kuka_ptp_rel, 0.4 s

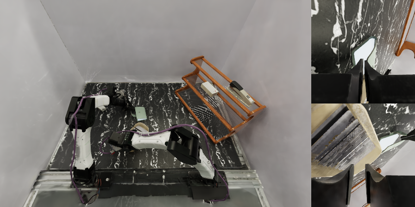R joints 73 124 90 -38 33 -49, 240 88 63, 59 10 -80, 70 42 57, 21. L joints -6 129 84 -14 45 -34, 455 124 36, 31 -73 -61, 12 -60 79, 0. Camera -110 -20 812, 62 -2 -79, -1 -100 1

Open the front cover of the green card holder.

L: PTP_REL {A1 0.36, A2 0.62, A3 -1.14, A4 1.60, A5 -0.05, A6 -0.14}
